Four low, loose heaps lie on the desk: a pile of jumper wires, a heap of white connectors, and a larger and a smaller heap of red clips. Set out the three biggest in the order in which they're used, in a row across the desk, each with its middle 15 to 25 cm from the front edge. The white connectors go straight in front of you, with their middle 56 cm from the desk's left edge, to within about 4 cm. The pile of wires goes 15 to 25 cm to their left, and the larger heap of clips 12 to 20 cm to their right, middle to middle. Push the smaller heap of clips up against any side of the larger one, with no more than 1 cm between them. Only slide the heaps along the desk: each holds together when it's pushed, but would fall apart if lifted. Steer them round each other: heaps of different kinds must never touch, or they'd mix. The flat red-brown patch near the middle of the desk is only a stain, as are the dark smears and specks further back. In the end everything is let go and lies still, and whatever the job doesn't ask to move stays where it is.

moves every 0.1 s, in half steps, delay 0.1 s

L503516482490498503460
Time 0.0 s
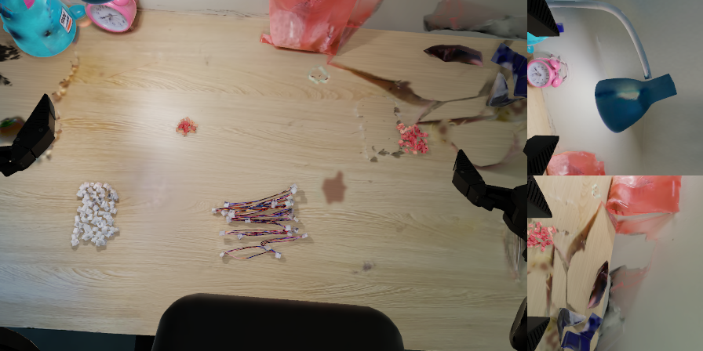C579 R592684297485560579598502517108e574669173 L423649310534525590593500464108e414667177

L503534466481498507460
L506554441469496512460e469460458
L508568425459496517460e459454461
L508576417455496519474
L506570421457496517484
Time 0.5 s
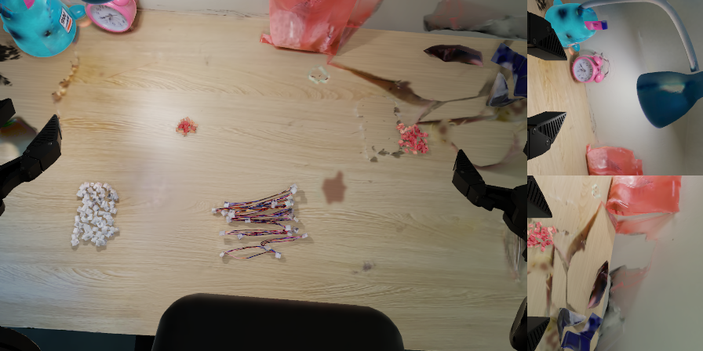C579 R592684297485560579598502517108e574669173 L425662297529550582595499467058e409661171

L507564427461496515493e445478516
L499560434463496517500e438476529
L499556438465496515500
L495554440465496513500
L498572420455494513500e391360490
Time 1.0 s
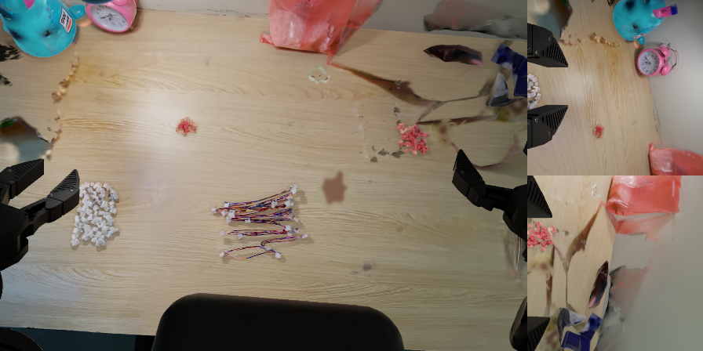C579 R592684297485560579598502517108e574669173 L428677280519577562596500471047e395652175

L505588405447494514500e388338504
L510604387439496515500
L512598391441496512500
L513586401447496510500
L509576411453496510500
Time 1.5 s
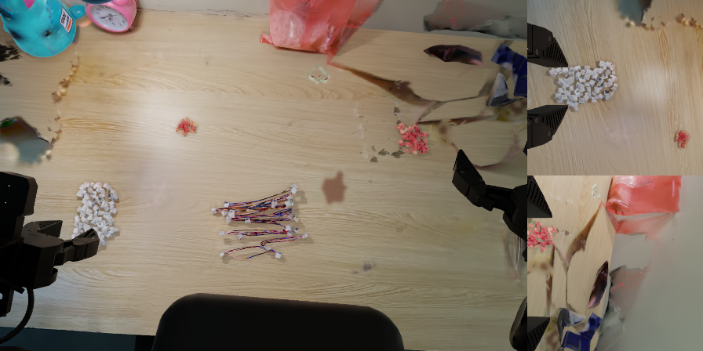C579 R592684297485560579598502517108e574669173 L429698258505597523597501476047e373624184

L507556433464498507500
L506542451474498504500
L502522476486498503500
L501508488
hold
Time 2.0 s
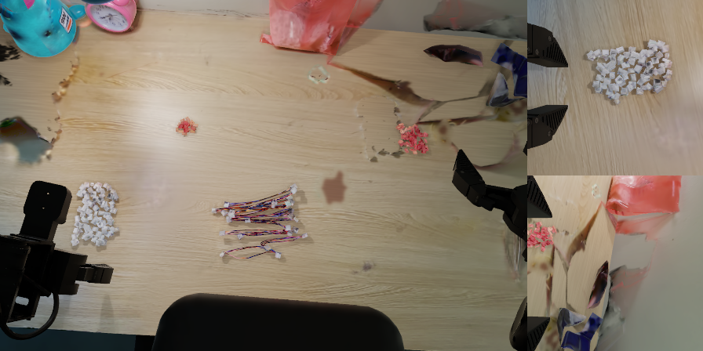C579 R592684297485560579598502517108e574669173 L430708246500600500598500478047e367619197

hold
hold
L498514500
L496528504
L496532506
L498528506
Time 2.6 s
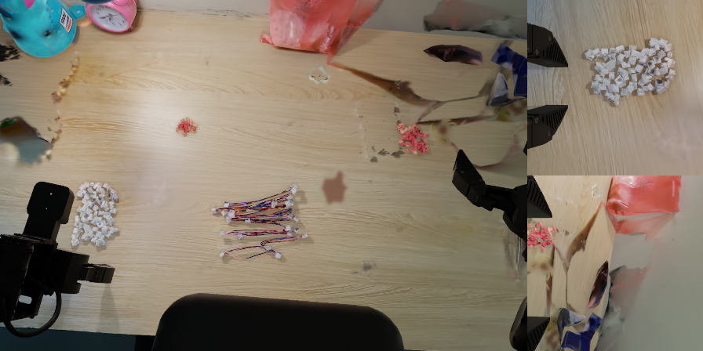C579 R592684297485560579598502517108e574669173 L430712246500600500598500478047e367619199

L501520508
L501512512
L504506522
L504502530
L505500538
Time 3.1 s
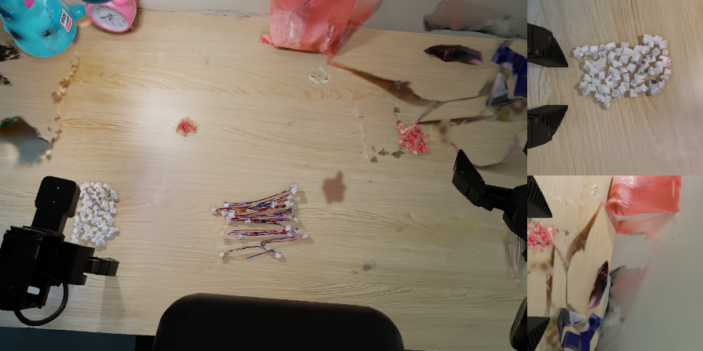C579 R592684297485560579598502517108e574669173 L430715249500600500598500478047e366619206

L501500544
L496500556
L493500565
L491500573
L490498579
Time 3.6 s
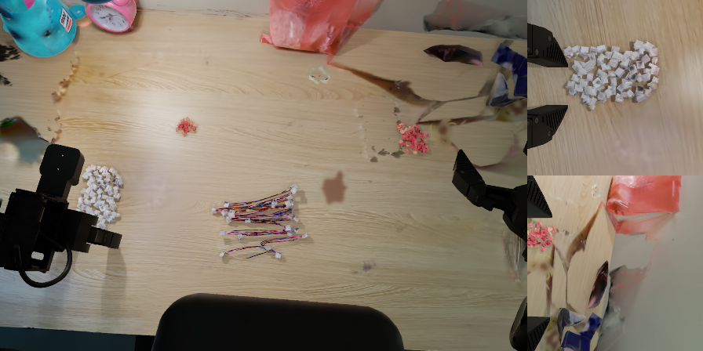C579 R592684297485560579598502517108e574669173 L431715261500600499598499478047e366615221

L494498581
L498498582
L506500578
L510500575
L511500565
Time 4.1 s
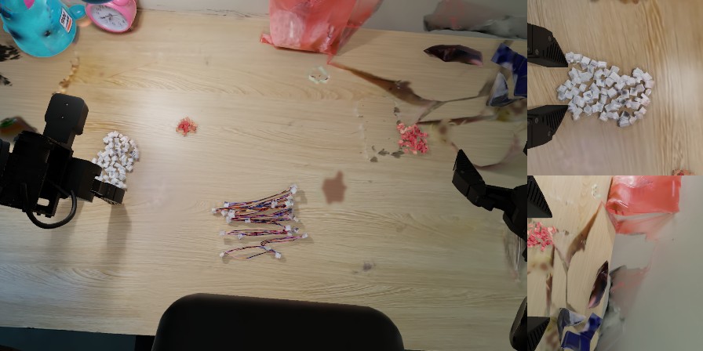C579 R592684297485560579598502517108e574669173 L432715280500600499598500478047e370608239

L508500560
L508500552
L507500546
L507500536
L504498530
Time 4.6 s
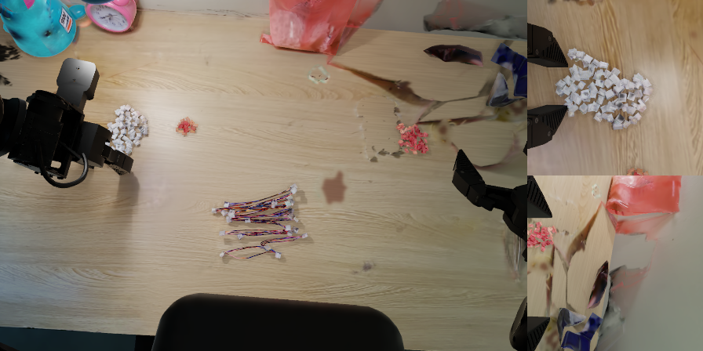C579 R592684297485560579598502517108e574669173 L434715293500600500598500478047e376604251

L503498520
L501500514
L500500506
hold
hold
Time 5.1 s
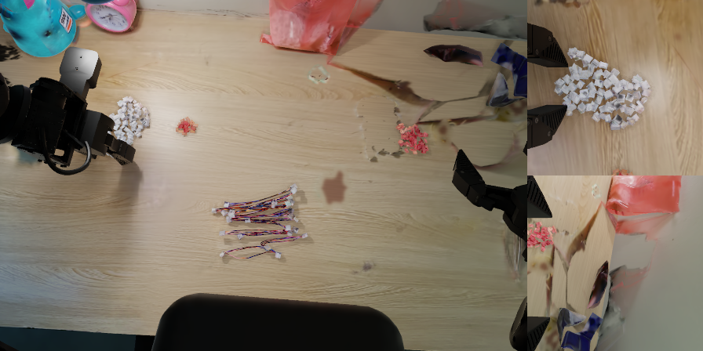C579 R592684297485560579598502517108e574669173 L435715296500600500598500478047e377603254

hold
L499488490
L496476478
L501460482
L507452489502502498500
L536462493502508498540
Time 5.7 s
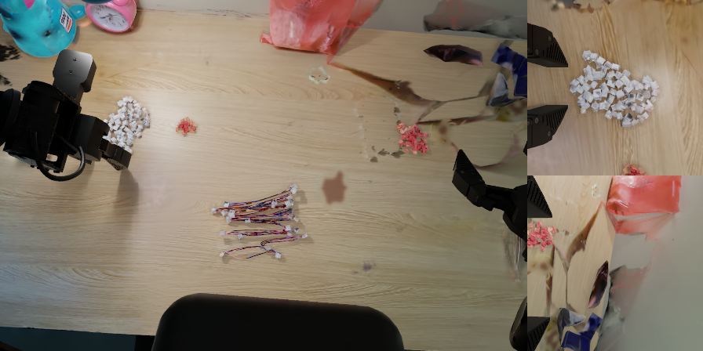C579 R592684297485560579598502517108e574669173 L434710293500600499598500478047e376603252

L562476491502514498540
L597482485502524500539
L620482475500528500521
L634486472500530500510
L632492474500530500500
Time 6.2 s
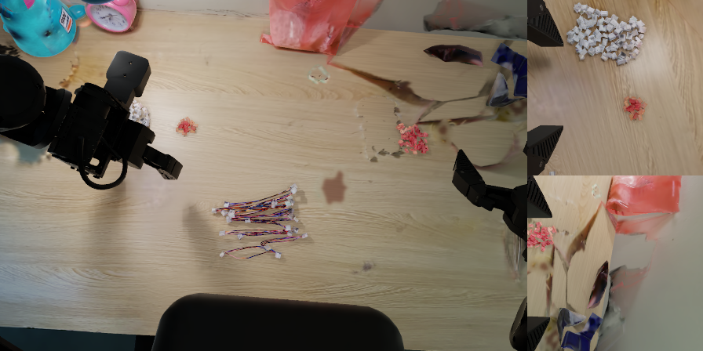C579 R592684297485560579598502517108e574669173 L456704290500600500593500462093e385599263

L632498472500530500500
L632502474500530500500
L631510476500530498500e625496567
L631514478500528498500e632500554
L629520478502528500500
